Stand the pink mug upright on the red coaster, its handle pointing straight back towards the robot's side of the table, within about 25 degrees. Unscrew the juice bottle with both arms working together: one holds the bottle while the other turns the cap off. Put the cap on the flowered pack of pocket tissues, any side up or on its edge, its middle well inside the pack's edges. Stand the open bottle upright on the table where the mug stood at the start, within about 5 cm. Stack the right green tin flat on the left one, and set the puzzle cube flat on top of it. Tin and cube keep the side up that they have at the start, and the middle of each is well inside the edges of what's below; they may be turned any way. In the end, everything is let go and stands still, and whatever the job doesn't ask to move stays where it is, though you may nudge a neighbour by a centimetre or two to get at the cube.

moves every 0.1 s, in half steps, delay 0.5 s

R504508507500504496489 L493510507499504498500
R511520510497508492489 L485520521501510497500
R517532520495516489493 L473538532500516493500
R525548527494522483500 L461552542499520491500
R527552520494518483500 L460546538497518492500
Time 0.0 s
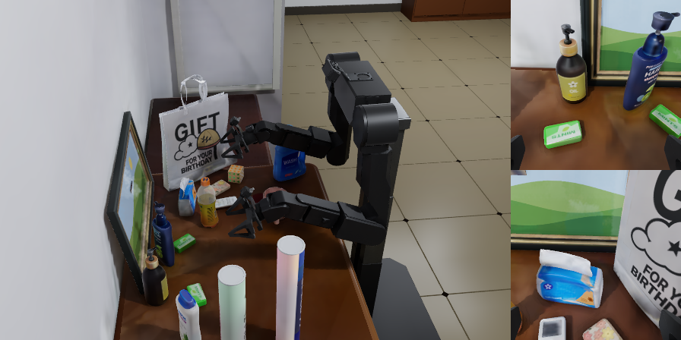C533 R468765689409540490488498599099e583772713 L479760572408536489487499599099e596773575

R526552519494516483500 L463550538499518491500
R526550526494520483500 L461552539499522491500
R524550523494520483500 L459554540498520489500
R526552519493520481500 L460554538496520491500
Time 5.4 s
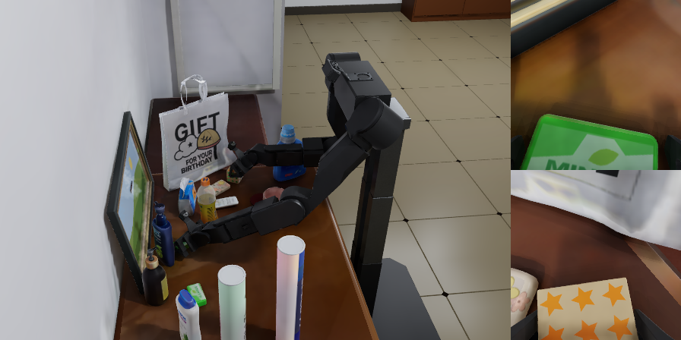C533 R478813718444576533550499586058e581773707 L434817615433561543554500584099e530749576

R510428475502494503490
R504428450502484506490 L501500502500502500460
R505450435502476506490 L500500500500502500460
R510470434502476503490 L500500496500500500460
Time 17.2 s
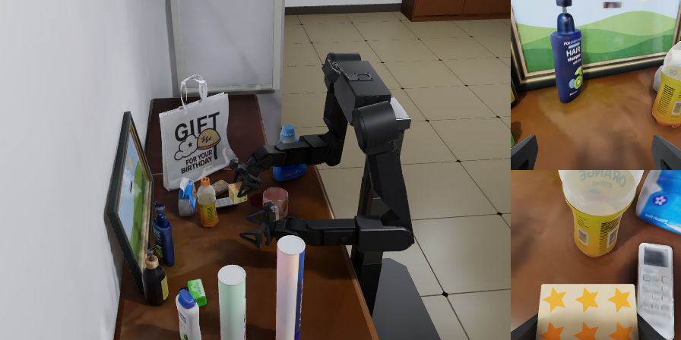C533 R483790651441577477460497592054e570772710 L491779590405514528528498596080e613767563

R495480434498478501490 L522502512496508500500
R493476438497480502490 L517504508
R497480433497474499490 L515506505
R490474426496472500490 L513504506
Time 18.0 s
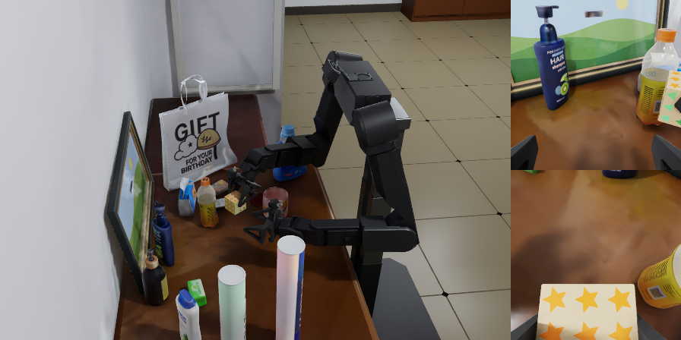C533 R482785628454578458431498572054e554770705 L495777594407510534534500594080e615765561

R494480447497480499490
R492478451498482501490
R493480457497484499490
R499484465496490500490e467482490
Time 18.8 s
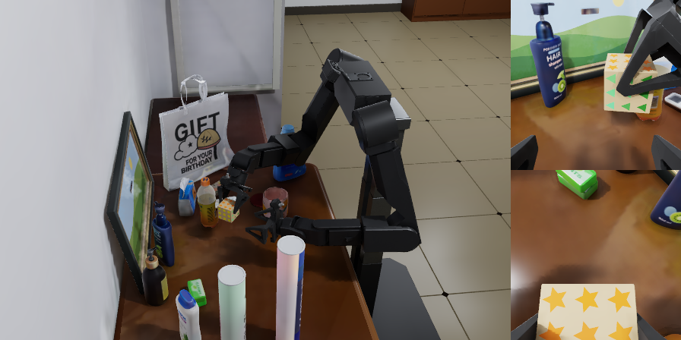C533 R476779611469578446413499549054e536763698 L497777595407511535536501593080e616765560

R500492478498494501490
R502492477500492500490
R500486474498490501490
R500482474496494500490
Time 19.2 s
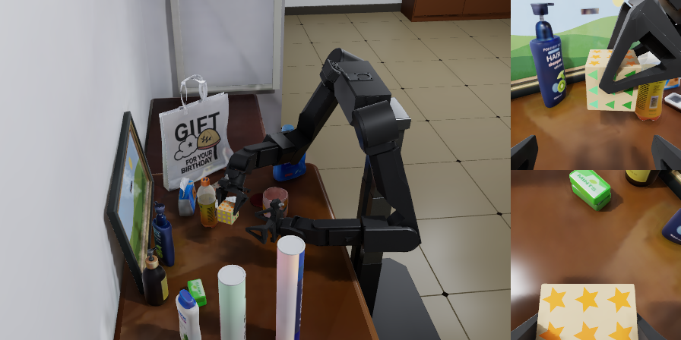C533 R476777606472577443410500543054e531760697 L497777595407511535536501593080e616765560

R506488477e487490494
R510490479e490494495
R506492487
R502490492
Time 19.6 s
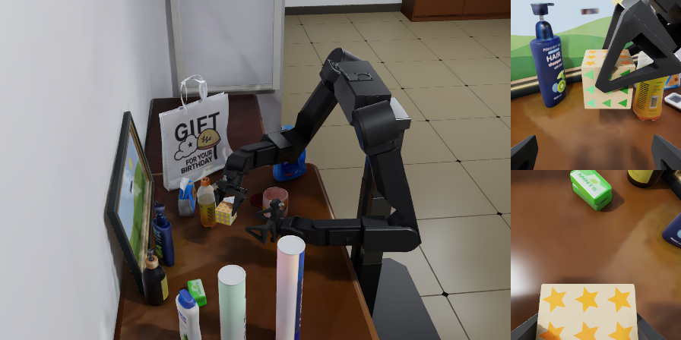C533 R474777605474578443409499540054e529759696 L497777595407511535536501593080e616765560

R502492492
R501494494
R500494496
R501494497
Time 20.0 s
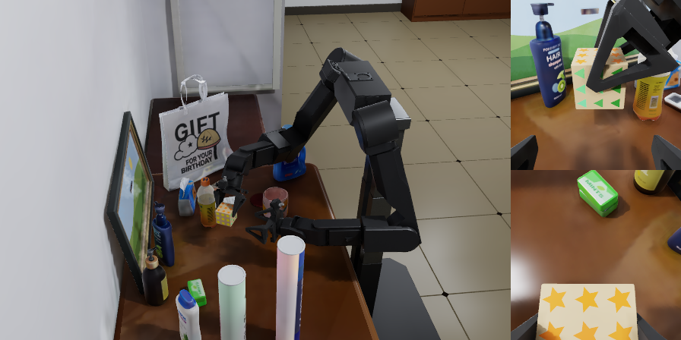C533 R475777602476578442408500538054e527757696 L497777595407511535536501593080e616765560

R501496497
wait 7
L489502505
L479504511
L456506524503498501500
L432504532
L418502536
L420500538
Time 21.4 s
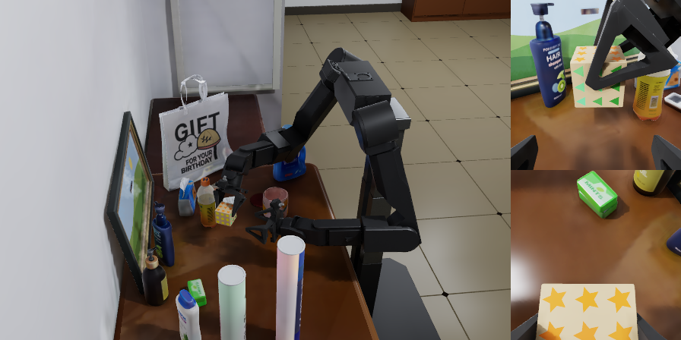C533 R475776602476577442408500538054e527757696 L497777595407511535536501593080e616765560

Re492492505 L432500527
Re490492507 L444500524
R498502504 L463502519
R495504508 L472502516
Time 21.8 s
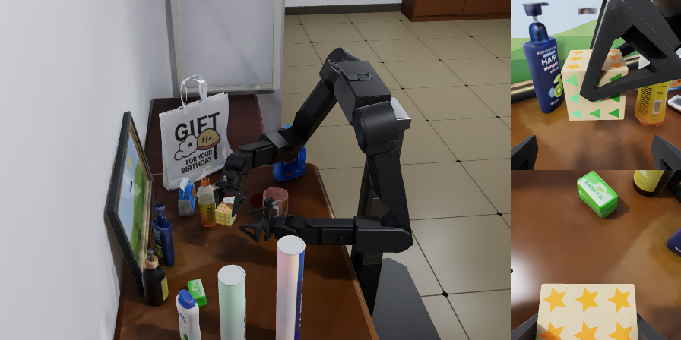C533 R475776602476577442408500538054e526757696 L490778599407511536536502593080e610767562

R495506508 L482500512503498501493
R497506507 L486498511503498501493
R497506507 L488494510503498501494
R497506507 L488494510
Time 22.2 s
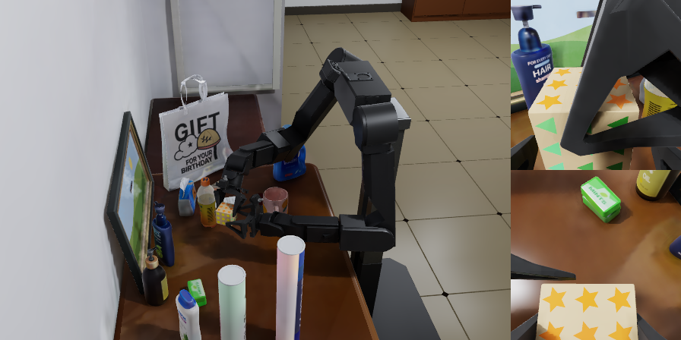C533 R476775601476577440407500538054e526756696 L479778602407510536536502593080e599770565

R498504504 L488492510
L489492512
L491494508503500501460
L497500502502500499460
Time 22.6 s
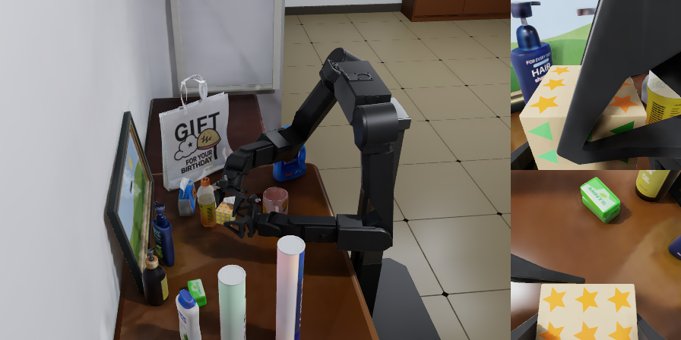C533 R475775601476577440407500538054e526756696 L478779603407511535535502594074e598770566

L502502499502500499460
L506500501500500500460
R502498499500500500517 L507500500500500500460
R500498500500500500517 L507500500502502499460
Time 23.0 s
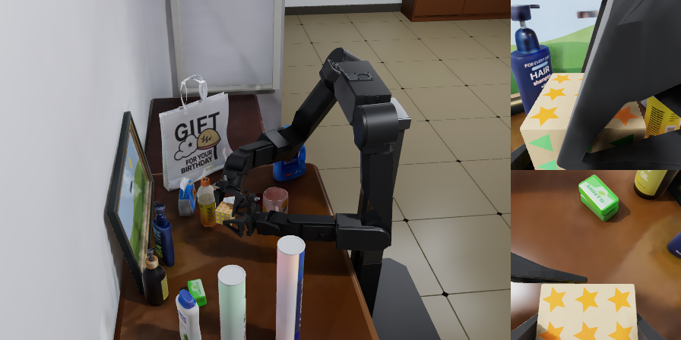C533 R475775601476577441407500538054e525756696 L477778604407510534535501594067e597771567

R502492503500498500522 L507500500
R507490510500500500510 L505502497
R509478521501500502505 L500500486
R513468527e498496527 L496502476
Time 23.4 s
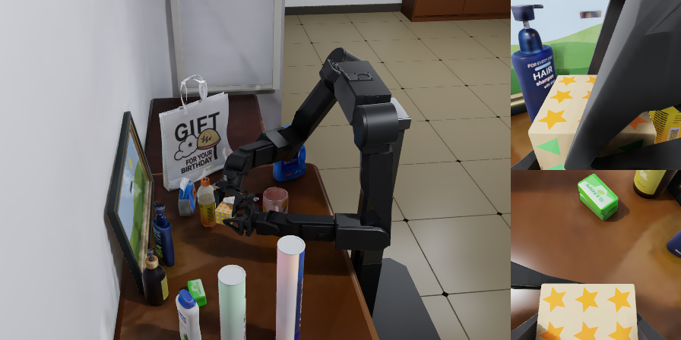C533 R475775602476577441408500538054e525756696 L476778603406510534534501594054e596771567

R507470519e496494524 L486504449498494501490
R503480512 L476510425498488501490
R506486501 L475506421496488500490
R508480505503498498500 L473512422496484500490
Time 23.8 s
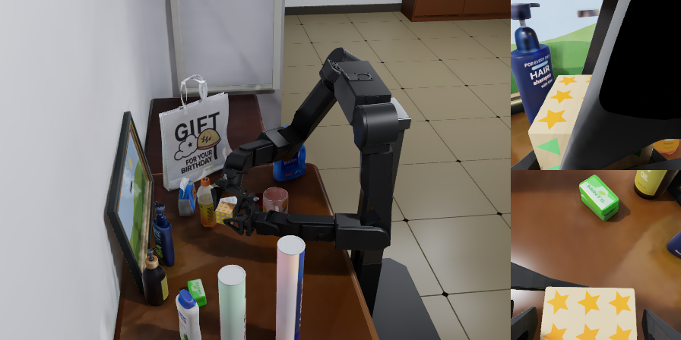C533 R476774602476577441407500537075e525756697 L477778604407511535535501594054e596771567

R509472511509498496500 L473518422498478501490
R503462512509498499500 L471522419499474498490
R507466515515494497500e462464511 L471522421500474500490
R509478521525492494500e450452511 L468520425498474501490
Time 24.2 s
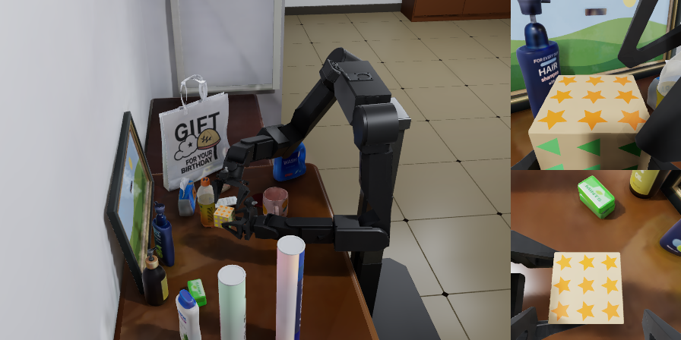C533 R476770606475577441408500538075e524755700 L474780599406510533533500594054e595771566

R501486521523492499500 L475518447500480500490
R506492520524494496500 L476516449501480502490
R516500525531492489500e447438510 L474520438501474502490
R518502529536490489500e417388527 L469524430502472499490
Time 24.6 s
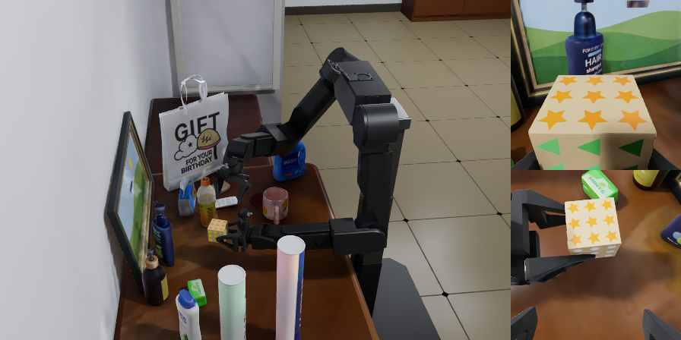C533 R478766608480582446407501537075e521752700 L470784585403511519520501598054e593770565

R499496546541490497500 L470520436502476499490
R510512563538490497500 L476518444500478500490
R531532563532490494500e464416528 L481518448500480500490
R530534547521492496500e478444521 L489512469501488502490
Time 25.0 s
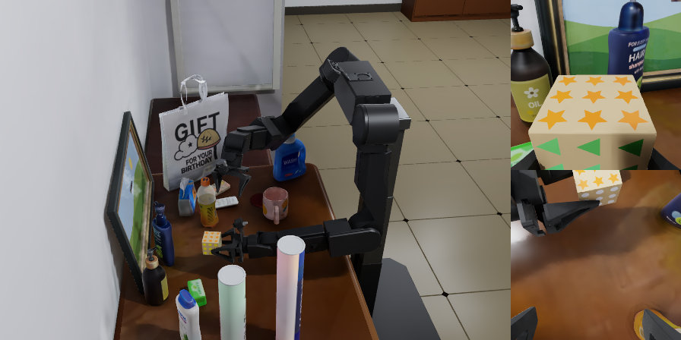C533 R480763612488591460405501532075e513743702 L465788574401510505505501600054e589771567

R527530545513494501500 L490510473501490502490
R532524542506494501500 L489510469500488500490
R539530546504494500500e503486538 L487510468500488500490
R541540552506494498500e503482541 L486508471501490502490
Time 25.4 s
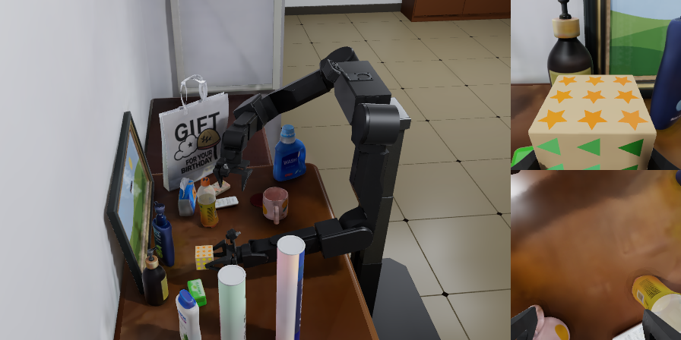C533 R482762620495598482404500526075e499722706 L460792563401511489489501599054e584771569

R547542558508492497500 L488512470501490502490
R532524542503494501500 L490512473500490500490
R537530543503494498500e501482528 L492516477502492499490
R545540544505494497500e501478523 L491518482501494502490
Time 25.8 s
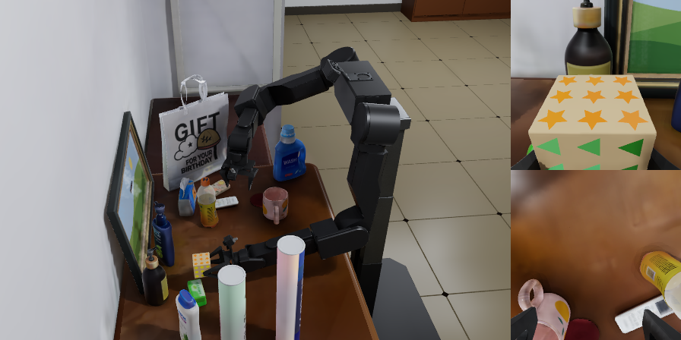C533 R487768628497599489403499523075e498716712 L458795558402511482482501598054e580771570

R547540558511492498500 L493522481501492502490
R533530550506494501500 L493526481502492499490
R535530544504494500500 L494522487
R540532543505496497500e504488521 L495518489
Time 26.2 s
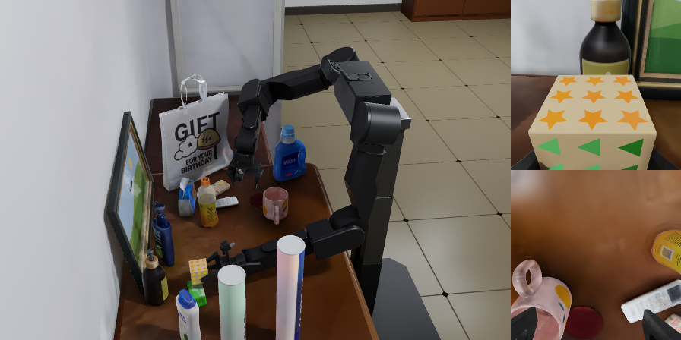C533 R492774637497600491402499521075e499714720 L456798554403511477477501597054e577771570

R541532538502496496500e501486513 L496506491
R536526537506492498500 L497500492
R521514529503496501467 L497494492
R521516525502496499467 L497492492
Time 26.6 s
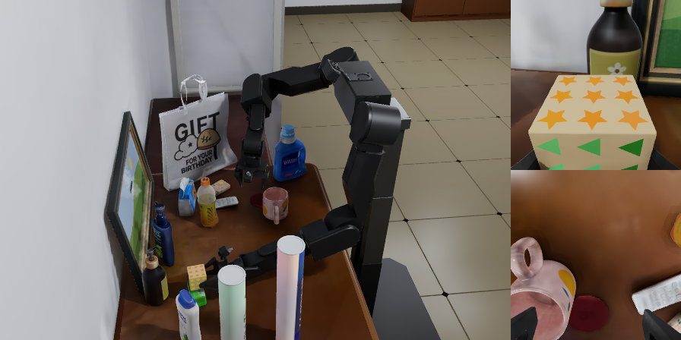C533 R498780647497600496402498518075e500712725 L455802552404511474474501597054e573770570

R519514519502498499479 L497492492
R517512515e498490501 L498494494
R520512513502496499500e496490498 L499496498
R519510519506494498500
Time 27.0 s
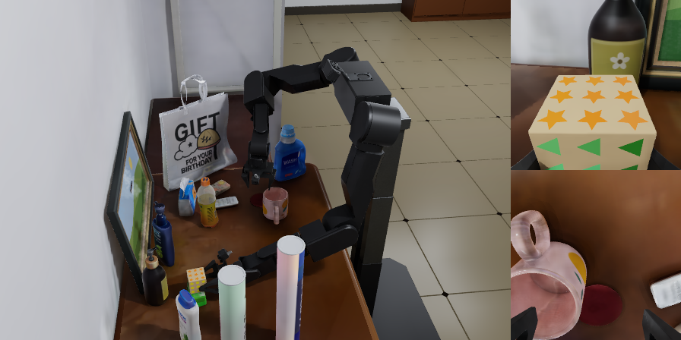C533 R504786653499600498401500515069e501710728 L455805552404511474474501596054e572770570

R509504511
R509504511
R513506513
R517510515
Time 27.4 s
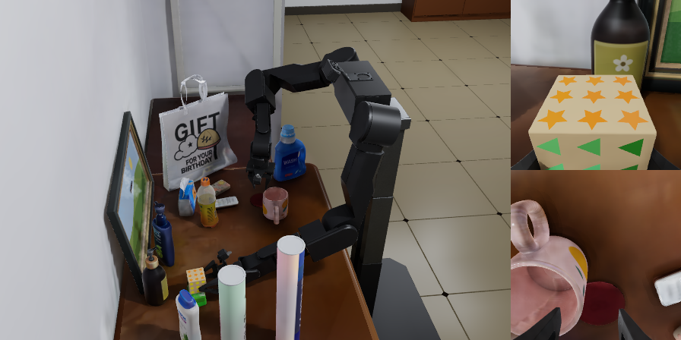C533 R507789657499600499401499514041e502710730 L454804551404511473473501596054e572770570

R515508509e497494499
R510506505e495492496
R508502505
R507498496
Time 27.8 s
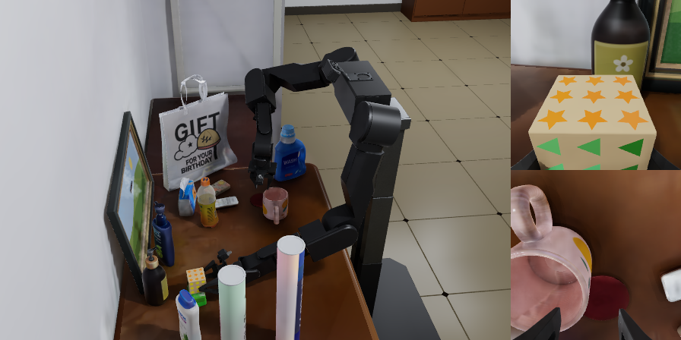C533 R508790659499600500401499514041e501709730 L454804551404511473473501596054e572770570

R507498496
R507498496
R505498497
R503500498
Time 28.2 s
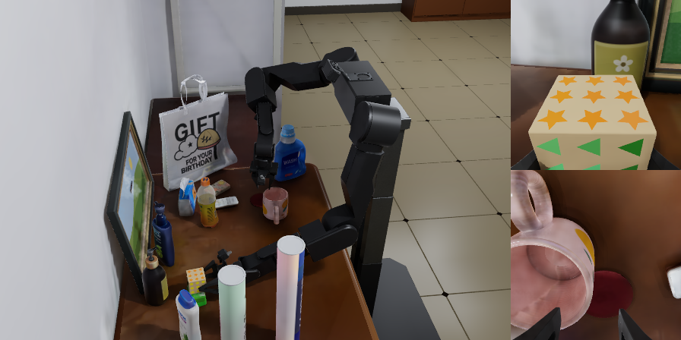C533 R509791661499600501401499513041e502708730 L454804551404511473473501596054e572770570

R503500498
hold
R502510499 L503504501
R502522499 L508506502
R499544503 L508510502
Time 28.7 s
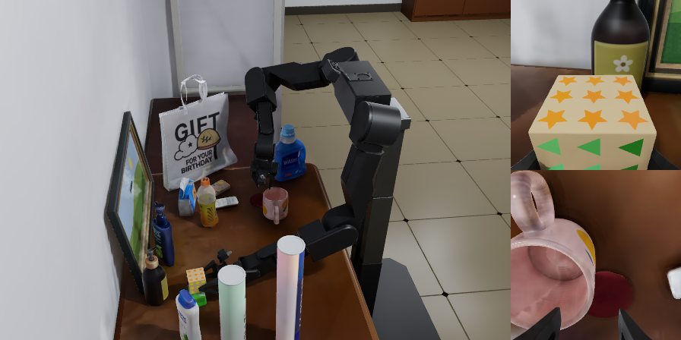C533 R509791661499600500401499513041e501708730 L454804551404511473473501596054e572770570

R498566504 L508514502
R503570505 L506514501501500497534
R499558503 L507514500501500497534
R494538502 L506508501502500499531
R497528502 L506506501501500497511
R499518498503498501485 L514504503
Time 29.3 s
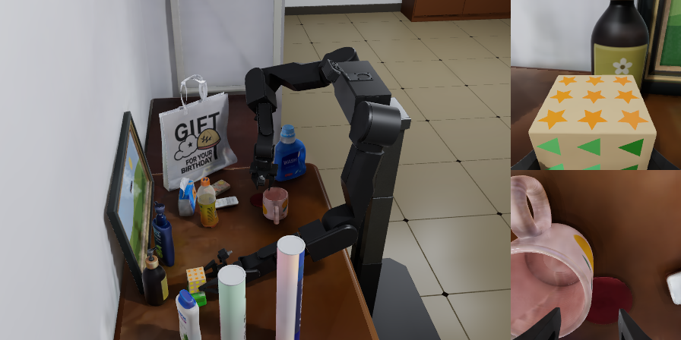C533 R509794660499600498401499513041e502710730 L454803551404509473473501596054e572770570

R502512499502498499485 L523498506
R499510498502500499465 L546492513
R499508498503500501476 L564490518
R497508499501500502488 L567488538500510500512
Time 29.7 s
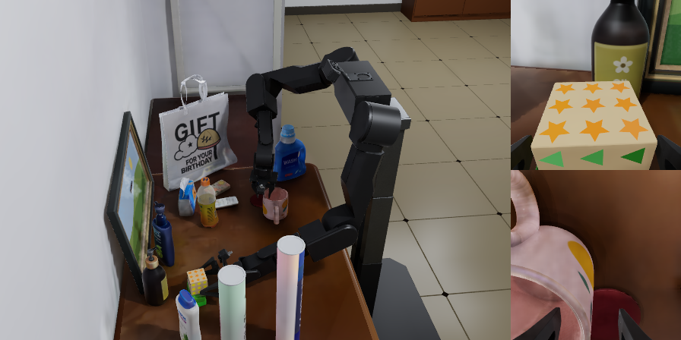C533 R509803661499600499401499514041e502714728 L455804551404509473473501596086e572770570

R501506497500500500493 L557482556499518503512
R500506500500500500493 L535480544499514503508
R500498500500498500493 L516488554498522501500
R500490500500494500493 L504494569497530499500
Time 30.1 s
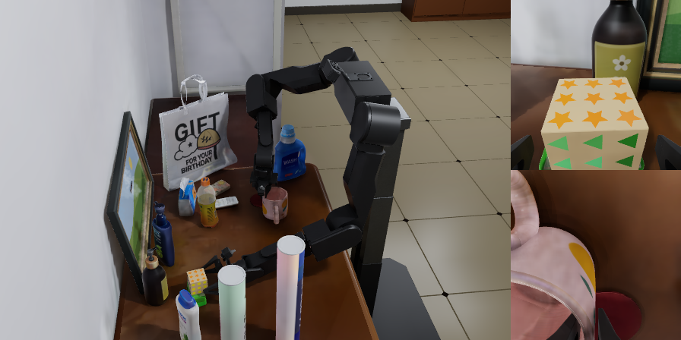C533 R509803661499600500401500513010e502715728 L459803552404511473473501596086e577771571

R500486500500494500493 L506500561496526498500
R497476499501486502493 L514506551495526496500
R496462500501478502493 L512506556495532496500
R490460495498480504493e494474509 L512504545493528497500
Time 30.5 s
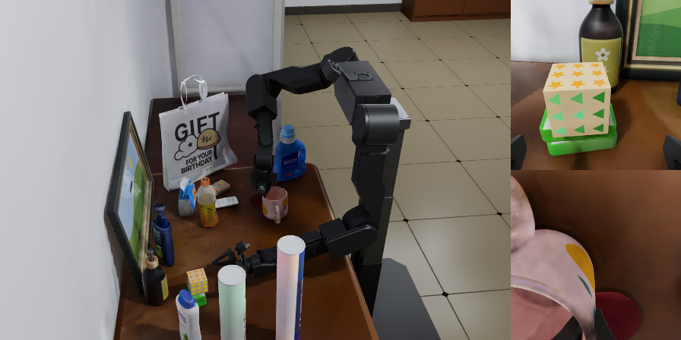C533 R509804661499600500401499513008e502714727 L468801559403510480480500598097e588772573

R486466493495478503493e495478508 L512504547494526499500
R492476495496472500493 L511504557496532498500
R487480501498478504493 L508504549496526498500
R478484502499476506493 L506504546494526499500
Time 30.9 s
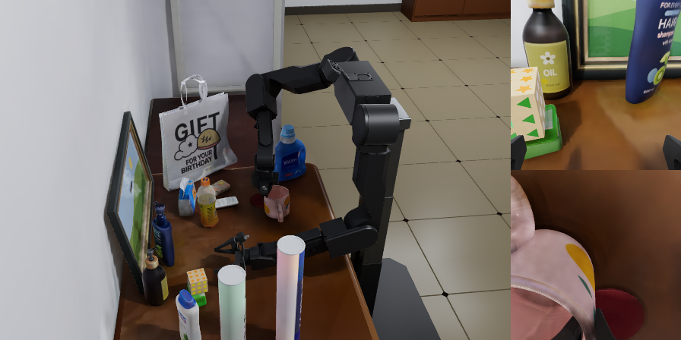C533 R511803662502600502400502506008e502714727 L467800574401510499499499600097e589772572

R482488502499468503493 L503500556494532499500
R480492506502478503493 L499498539493524500500
R478492500500476504493e496492498 L500502533494520499500
R483492496498464504493e498494497 L508510545495526496500
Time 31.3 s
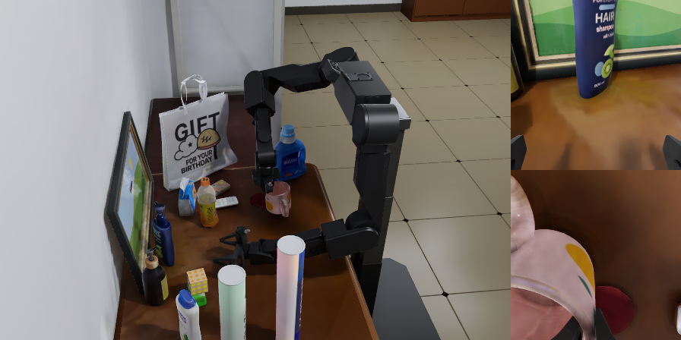C533 R511799661502600501401502488008e500710727 L468801587402512519519499598097e588771569

R482492495498464504493 L506512553493530497500
R484494498499462503493 L502508547494528499500
R481492496498460504493 L502508537494524499500
R478492500499462506493e496490493 L505512533493522497500
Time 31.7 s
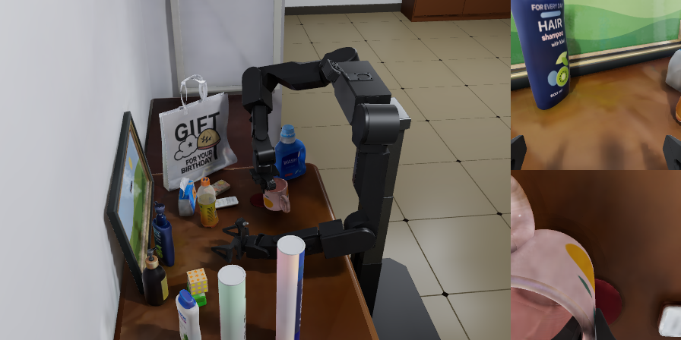C533 R510798663502600502405503469008e499706726 L468799598407511535535499594097e585771567

R482494505500462504493e498496497 L507514529493520497500
R487496499497464502493 L505512526493520497500
R490496499498464501493 L504512521493518497500
R492496498499462503493 L503512519494516499500
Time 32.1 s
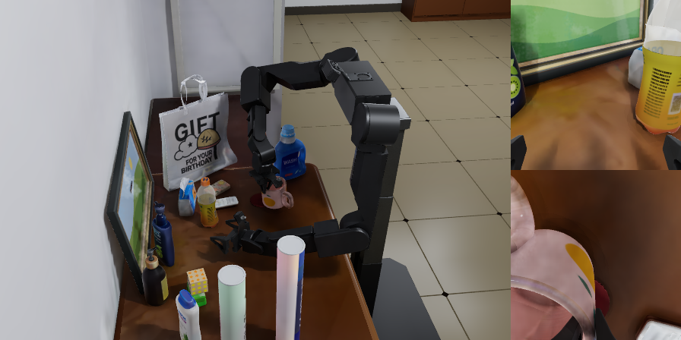C533 R510798663503600501418502443008e498705725 L468799610415511551551499586097e580770565

R486492500500460504493e495494492 L505512518496514498500
R488492503499464503493e499498498 L506514517495514496500
R494494494497480502493 L505512508494510499500
R497494495498478501493 L503512508494508499500
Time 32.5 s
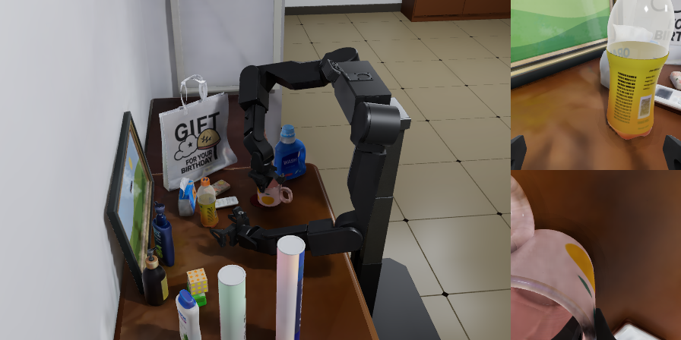C533 R509798665502600500437501422008e497703723 L468799619423512562563500578097e574769565

R501494497497472499493 L505512508496508498500
R502494496498474501493e499498498 L504510509496508498500
R502490499498468501493e499496498 L504510502496506498500
R504494500497462499493 L502510496
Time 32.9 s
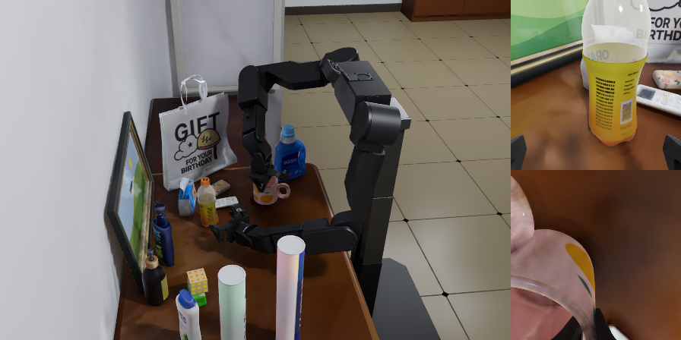C533 R507799666500600502459502409008e496703721 L469799624429512569569500572097e570768565

R509496499497460499493 L504510495
R505494504498458501493 L506510494
R500490500498470501493e497492499 L506508494
R500488500499480503493e503502508 L506508494
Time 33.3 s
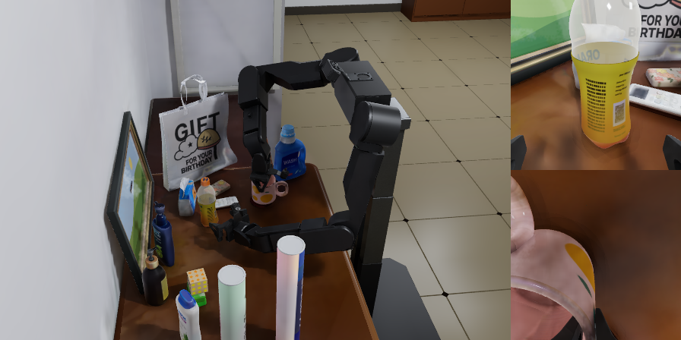C533 R507800667501600502476502403008e496702720 L469799626432513572572500569097e568767564

R503492491496492500493 L502506496
R511494498 L501506494
R504496500 L500504493
R503496498 L500502493
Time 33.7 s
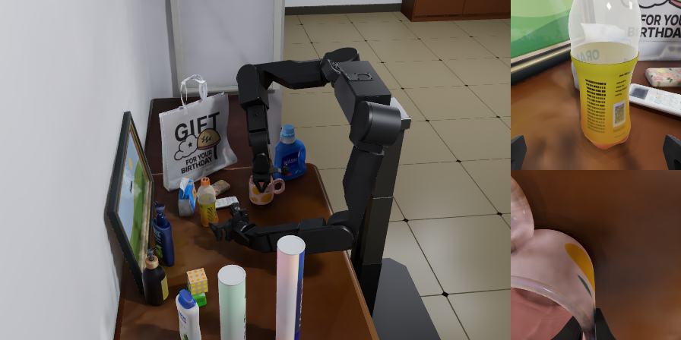C533 R507801669501600502502502400008e495700718 L468799627432513572573500569097e568767564

R503496501 L500500496
R503496501
R502496499
hold
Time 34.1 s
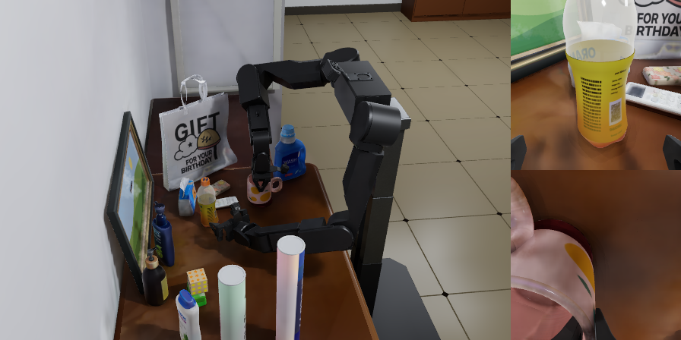C533 R506800668500600501509501400008e495700718 L469800627433514573573500568097e568767564

hold
hold
hold
hold
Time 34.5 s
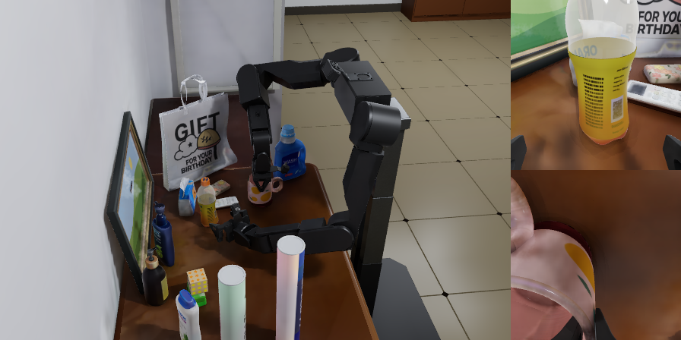C533 R507800668500600501509501400008e495700718 L469800626433514573573500568097e568767564

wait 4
R500504500 L494500509
R500508500 L489502516
R498518501 L476500540
R498526501e511534510 L468502557
R496526505e512536511 L462498577
R499522503 L458498579
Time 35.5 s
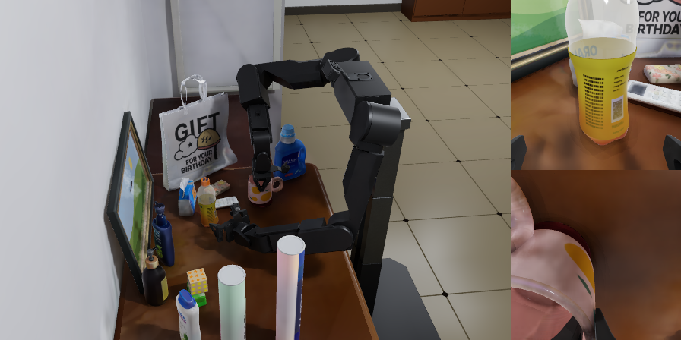C533 R507799668500600501509500400008e495700719 L469800627433514573573501568097e567767564

R496512505 L458502568
R492508505 L459504562
R492508505501502502529 L469504556
R492508505501502502529e507514507 L478504550
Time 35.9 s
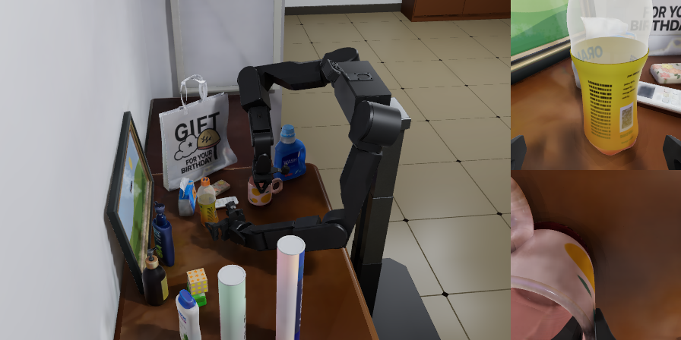C533 R508802667500600500511500401008e495703719 L464801631432516572573502568097e562766567

R493506507503502501524e507514510 L488506536
R499506506502504499505 L495506529
R498496504 L499502524503500498483
R495484503 L502500522504500500483
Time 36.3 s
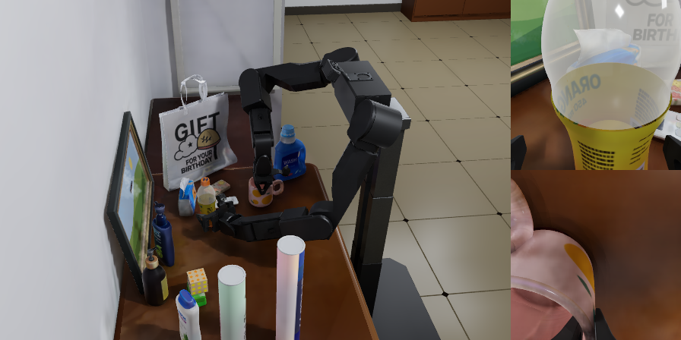C533 R508803667501600500510500400010e496705720 L455800641432515572573502568097e552764575

R498460501 L504496521504500500460
R502440499 L505498518502502499460
R497420492497498502523 L506498517503502501460
R496414491497500502523 L507498515503500501460
